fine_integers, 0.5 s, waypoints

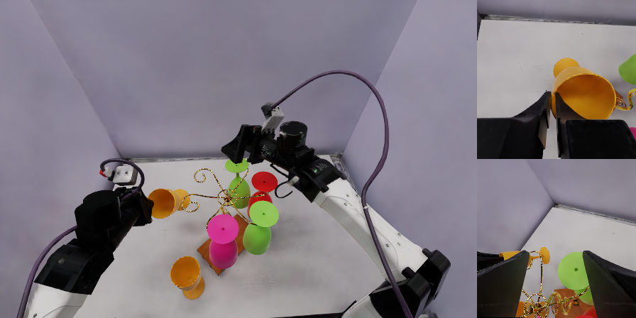R 404 -9 408, 72 68 -14, 57 -70 -44, 78. L 298 245 304, 92 -9 -38, -5 -99 11, 5. Camera -51 6 831, 69 -3 -72, -5 -100 0
40416,-901,40796,-19114,-2784,-13784,7819,29765,24479,30389,25206,336,16705,524

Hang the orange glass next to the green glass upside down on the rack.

38719,-2038,44782,-16565,1776,-8652,7880,32498,20687,42062,17121,-731,21738,0
